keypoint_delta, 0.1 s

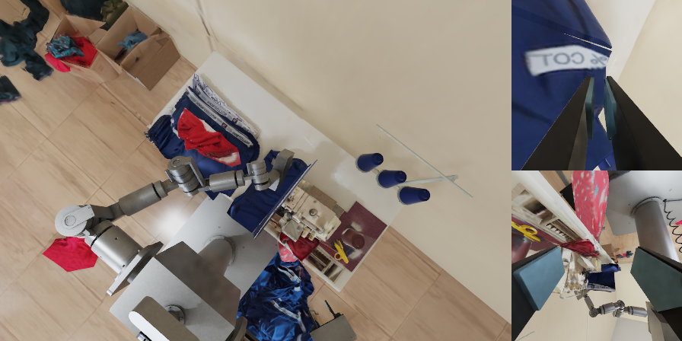R 262 1178 -442, -33 67 66, -89 1 -46, 70. L 147 1172 167, 44 80 41, 28 -55 79, 9. Camera 1308, 0 99 11, 100 0 0

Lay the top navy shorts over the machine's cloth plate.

R500500500504500502496500498 L500503500498505493502496507
